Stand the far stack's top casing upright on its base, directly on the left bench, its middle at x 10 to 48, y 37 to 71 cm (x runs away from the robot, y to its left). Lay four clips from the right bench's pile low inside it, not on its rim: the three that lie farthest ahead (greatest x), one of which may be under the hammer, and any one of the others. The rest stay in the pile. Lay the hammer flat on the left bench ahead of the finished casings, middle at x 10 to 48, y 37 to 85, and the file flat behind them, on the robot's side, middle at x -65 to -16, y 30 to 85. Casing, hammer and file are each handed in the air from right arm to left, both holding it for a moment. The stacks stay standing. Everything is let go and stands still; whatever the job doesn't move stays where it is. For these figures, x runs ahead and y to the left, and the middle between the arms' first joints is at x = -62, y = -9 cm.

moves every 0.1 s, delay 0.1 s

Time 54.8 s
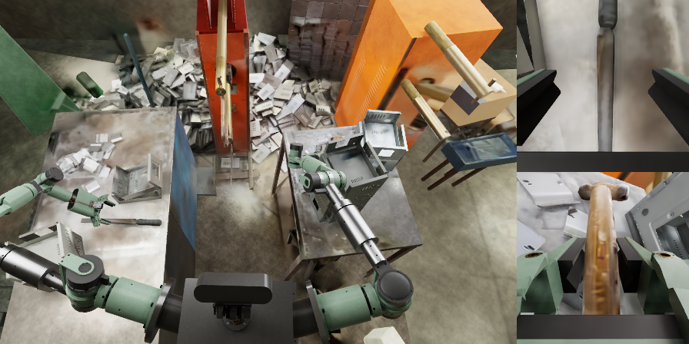C561 R593831468562556555577445469028e566728374 L333833382546589499498500400076e296709324

R490500497
R489500496500499501490
R489500496501498502490
R490500498
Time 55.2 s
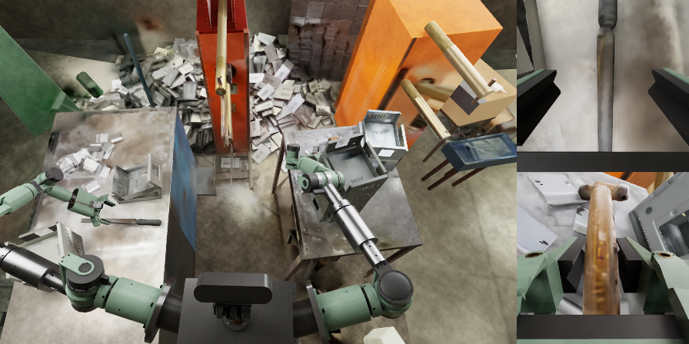C561 R589831467561556555578446469028e564728373 L333833382546589499498500400076e296709324

R491500498500498500490
R491500497500498501490
R492500497e503496501
R493500498500498501490e504499501
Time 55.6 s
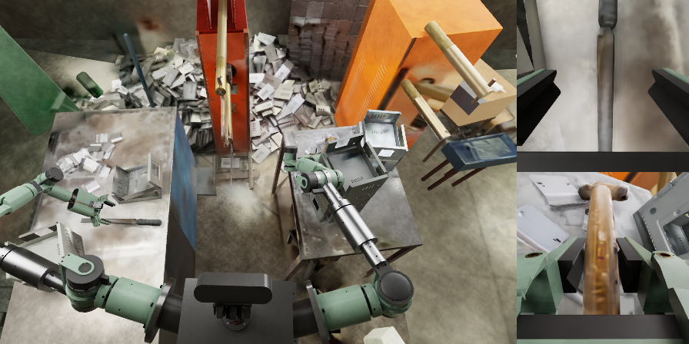C561 R585830466559556557579447470028e563725373 L333833382546589499498500400076e296709324

R493500499
R495500499
R496500499
R496500499
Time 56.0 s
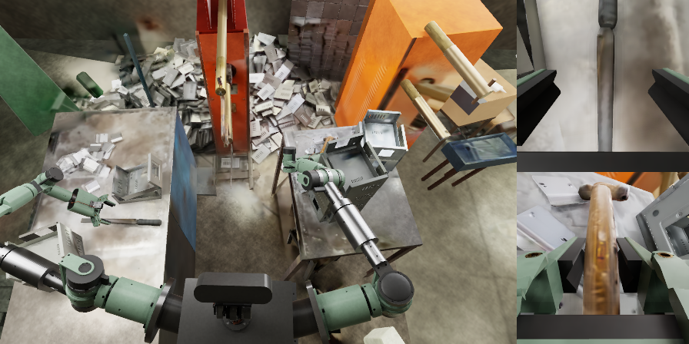C561 R584830466558556559580447471028e563725373 L333833382546589499498500400076e296709324

R495500498500499500490
R496501498
R496500499500499501490
R497500499
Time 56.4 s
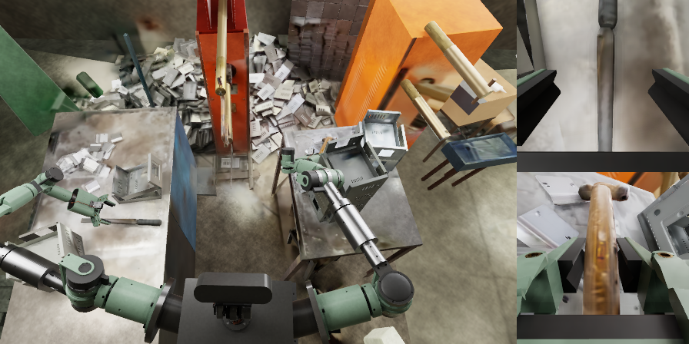C561 R582830465558557559580448471028e563724373 L333833382546589499498500400076e296709324

R497500499
R497501499
R497500499e505501501
R497500499500499500490e506501501
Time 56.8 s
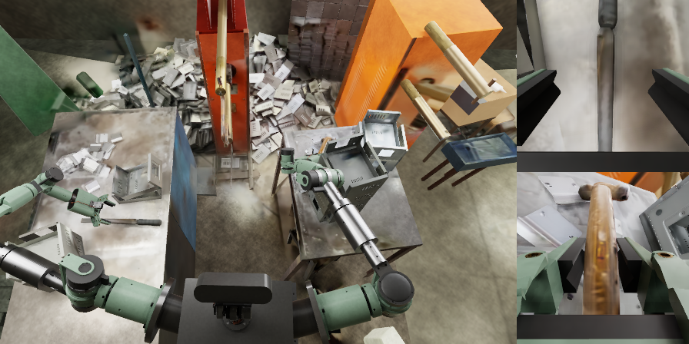C561 R581830465557557559581448472028e563724373 L333833382546589499498500400076e296709324

R498500499
R498501499
R497501499
R497501499500499500490
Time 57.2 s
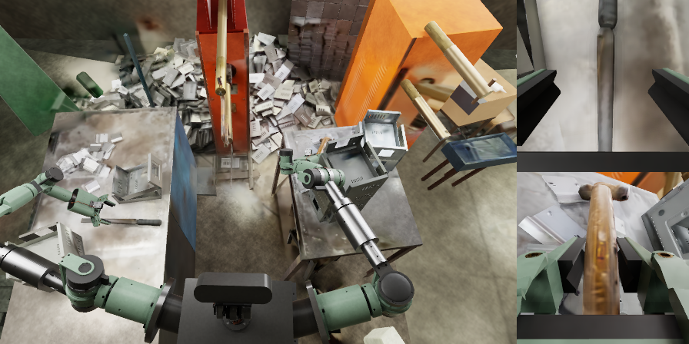C561 R579830464556557560581449472028e563724373 L333833382546589499498500400076e296709324

R497500499
R498500499
R498501499
hold
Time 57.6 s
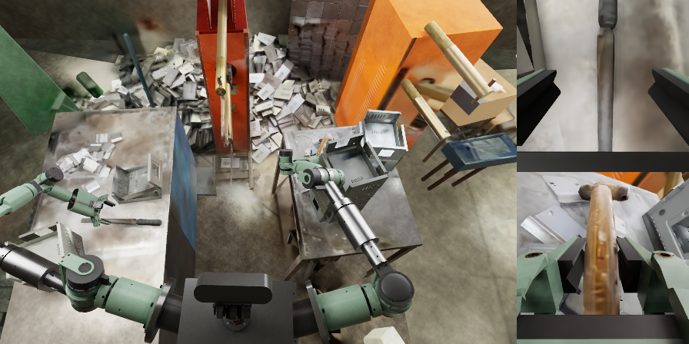C561 R579830464556557560582449472028e563724373 L333833382546589499498500400076e296709324

Re504499501
Re505499501
hold
hold
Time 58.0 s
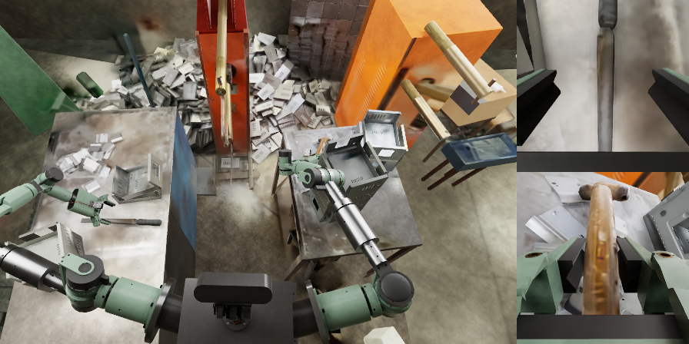C561 R578830464556557561582449473028e563724373 L333833382546589499498500400076e296709324

hold
R499500497
R498499495500501501490
R498499495
R499499495
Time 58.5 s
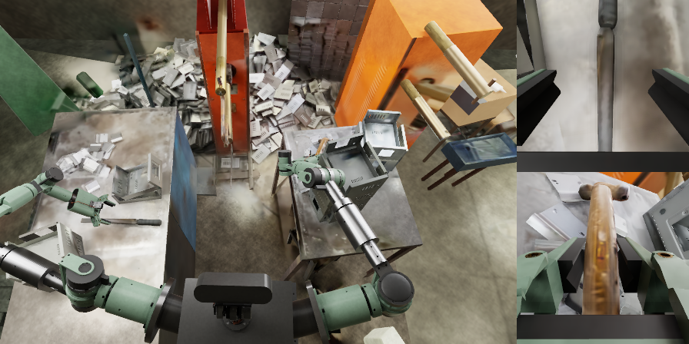C561 R577830463556557560582449473028e563724373 L333833382546589499498500400076e296709324

R499499495500501500490
R498499496
R498500497
R498500498500501500490
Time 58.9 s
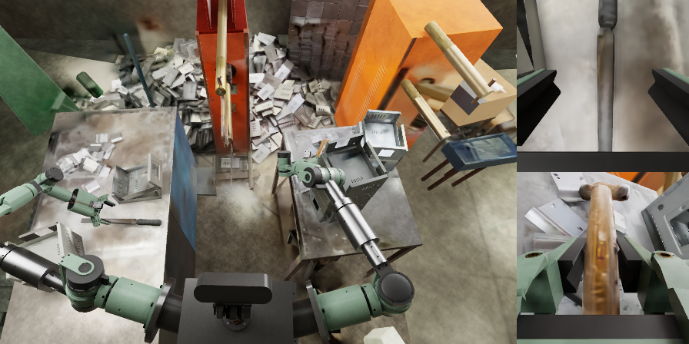C561 R577830461556557559581449472028e563723373 L333833382546589499498500400076e296709324

R499499498
R499500497
R499500498e504505501
R499499498501501500490e505505501
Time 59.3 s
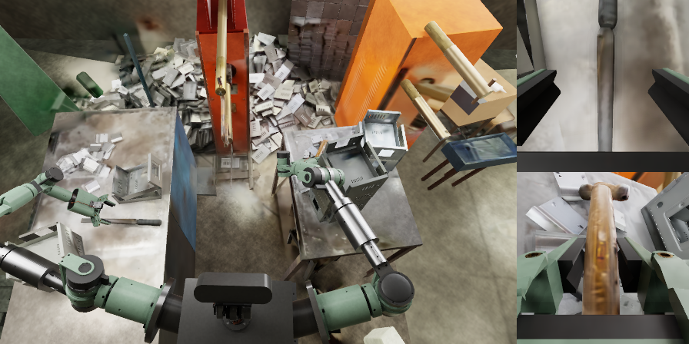C561 R576830460557557559581449472028e563723373 L333833382546589499498500400076e296709324

R499499498
R499500498
R499499499
R499500498500501500490
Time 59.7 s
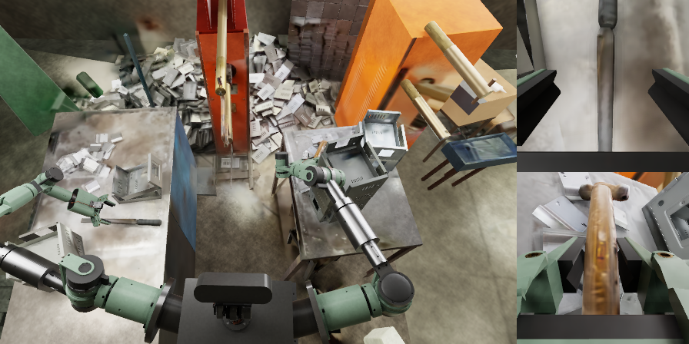C561 R575830459557557559581450471028e563724373 L333833382546589499498500400076e296709324

R499500498
R499499498
R499499498
R499500498
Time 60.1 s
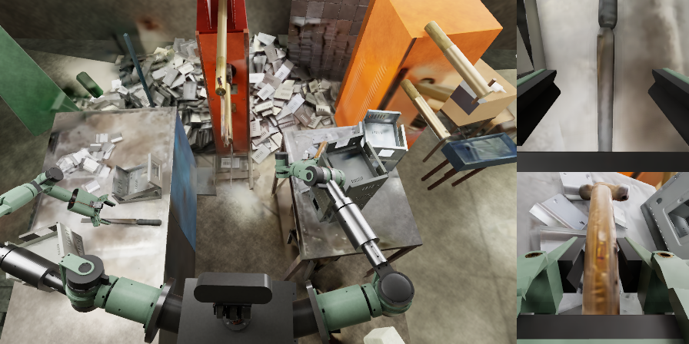C561 R576830458558558558581449470028e563724373 L333833382546589499498500400076e296709324

hold
Re504505501
Re504505501
hold
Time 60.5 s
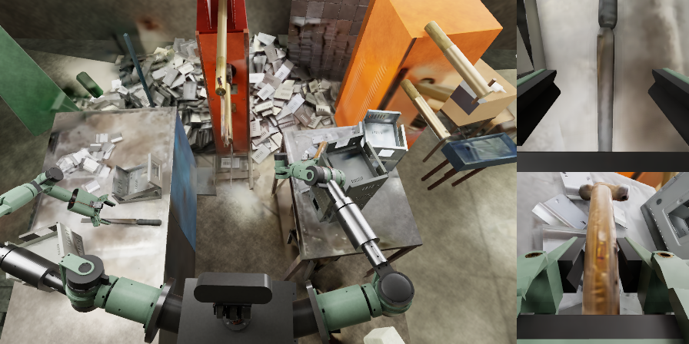C561 R575830458557557558581449470028e564724373 L333833382546589499498500400076e296709324

hold
hold
hold
R497500503
